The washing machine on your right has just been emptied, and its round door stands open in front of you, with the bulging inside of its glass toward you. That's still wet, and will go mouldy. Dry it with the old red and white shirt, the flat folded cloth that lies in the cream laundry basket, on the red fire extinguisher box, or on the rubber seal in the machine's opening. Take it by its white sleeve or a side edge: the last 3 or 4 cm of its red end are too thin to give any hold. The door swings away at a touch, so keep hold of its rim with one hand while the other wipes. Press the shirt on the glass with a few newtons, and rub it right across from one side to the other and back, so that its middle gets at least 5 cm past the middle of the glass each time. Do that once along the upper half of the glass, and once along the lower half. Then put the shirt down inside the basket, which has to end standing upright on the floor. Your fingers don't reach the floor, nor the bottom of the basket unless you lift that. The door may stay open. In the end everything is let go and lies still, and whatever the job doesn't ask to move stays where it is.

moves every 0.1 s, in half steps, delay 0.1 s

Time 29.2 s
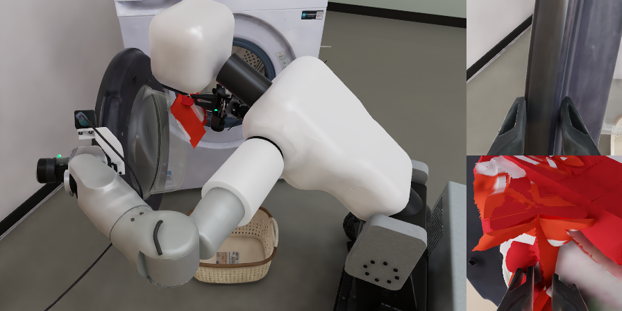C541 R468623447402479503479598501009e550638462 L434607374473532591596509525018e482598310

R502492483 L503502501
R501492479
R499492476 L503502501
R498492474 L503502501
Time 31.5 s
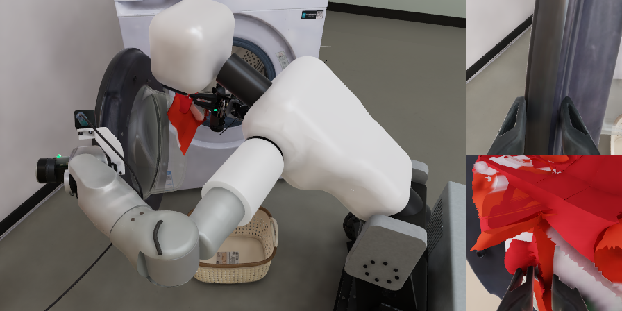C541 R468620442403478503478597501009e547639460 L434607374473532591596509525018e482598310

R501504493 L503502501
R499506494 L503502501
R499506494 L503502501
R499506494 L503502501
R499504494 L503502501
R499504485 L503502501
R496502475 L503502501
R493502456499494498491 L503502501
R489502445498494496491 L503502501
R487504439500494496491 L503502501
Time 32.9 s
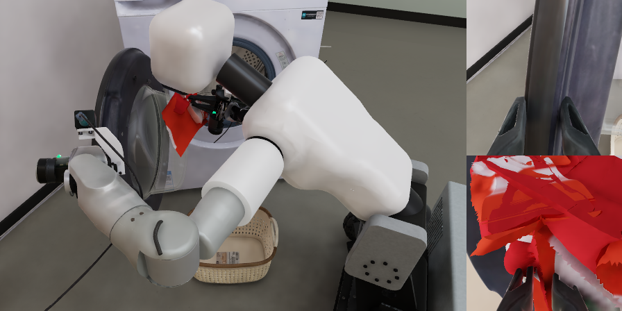C541 R468618438403476506477597503010e545641457 L434607374473532591596509525018e482598310

L504502503
L503502501
hold
L503502501
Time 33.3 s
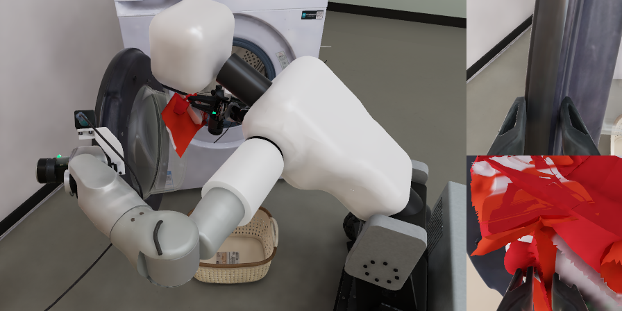C541 R468618438403477505477597503010e544642457 L434607374473532591596509525018e482598310

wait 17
R501506493
R501510484
R496508466
R490504451
R487500446
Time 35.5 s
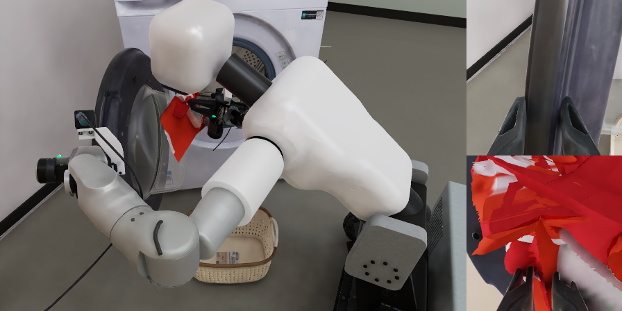C541 R468619433403476506476597503010e543643454 L434607374473532591596509525018e482598310

R487500446
R487502446
R487502446
R487502446
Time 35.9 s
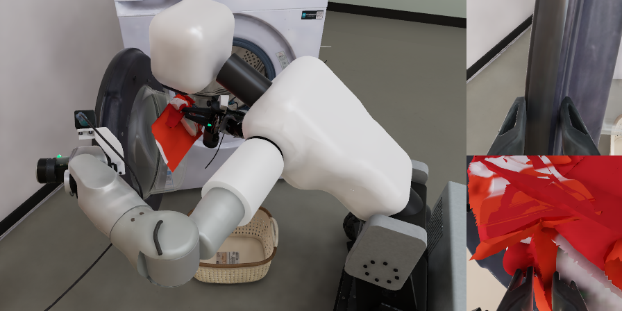C541 R465619423403476506476597503010e537646447 L434607374473532591596509525018e482598310

R487502446
R487504446
R487504446
R489504449
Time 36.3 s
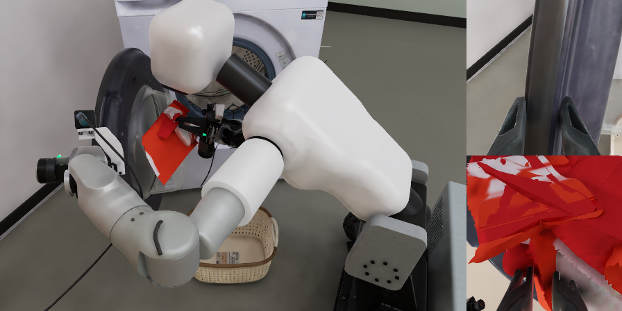C541 R463619412403476506476597503010e532647439 L434607374473532591596509525018e482598310

R488506452
R492506463
R497504477
R498502488
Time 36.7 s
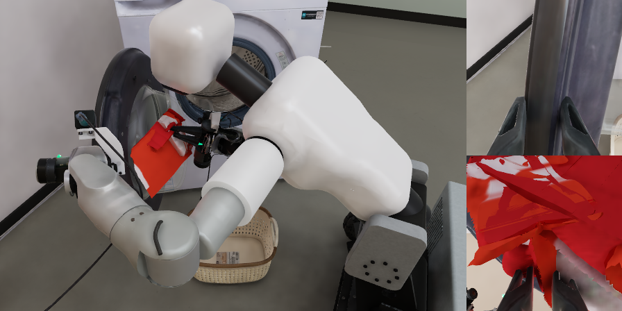C541 R461620405403476506476597503010e528647433 L434607374473532591596509525018e482598310

R499500494
R500500496
R500500496
R500500496
R500502496
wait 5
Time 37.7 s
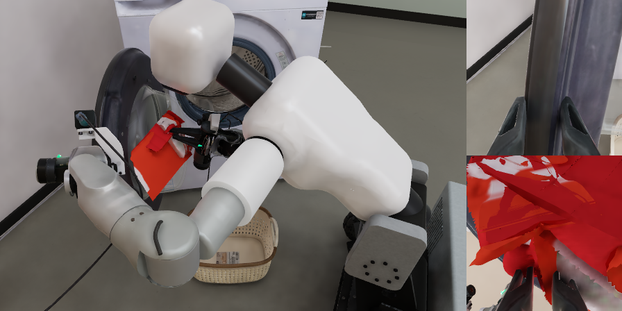C541 R461620404403477505477597503010e528647432 L434607374473532591596509525018e482598310

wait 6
R498500501
R496500500
R496498500
R494498501
R496500502
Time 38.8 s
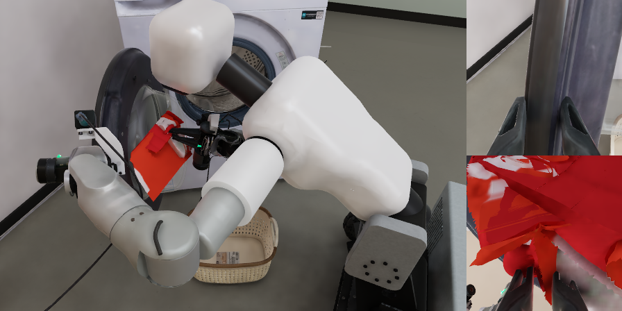C541 R460620403403476505477597503010e528647432 L434607374473532591596509525018e482598310

R497500504
hold
hold
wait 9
R500500513
